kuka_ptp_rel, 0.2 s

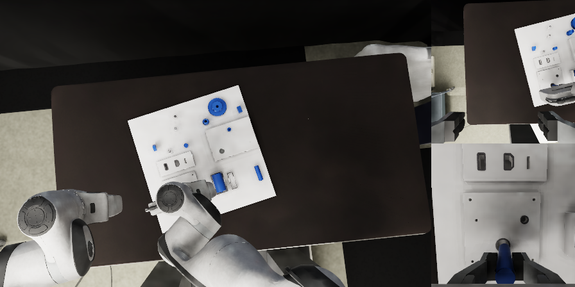R joints 49 27 -2 -130 4 153 76, 361 122 53, -6 -4 -100, 21 -98 3, 15. L joints 5 -25 9 -151 6 128 57, 380 350 292, 2 2 -100, -3 -100 -2, 78. Camera 402 23 1285, 10 -1 -99, -10 -99 0

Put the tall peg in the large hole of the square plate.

R: PTP_REL {A1 0.04, A2 0.44, A3 0.02, A4 0.48, A5 0.01, A6 -0.04, A7 0.05}
R: GRIP(9.3)
